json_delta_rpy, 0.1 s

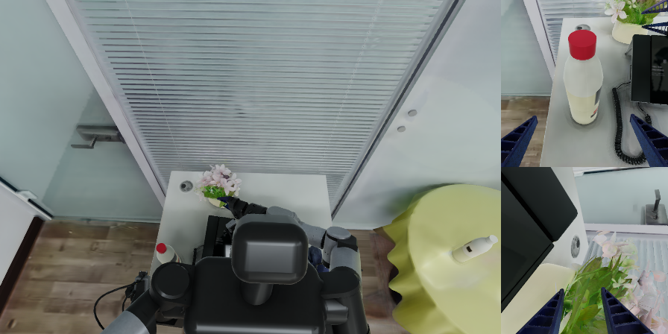R 457 153 108, 38 85 -35, 15 32 94, 41. L 116 340 190, 87 1 -50, 1 -100 0, 102. Camera -124 15 1278, 55 1 -83, 3 -100 1

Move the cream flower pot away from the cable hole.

{"right": {"position": {"x": 0.2, "y": -0.1, "z": 6.8}, "grip": 0.16}, "left": {"grip": 1.00}}
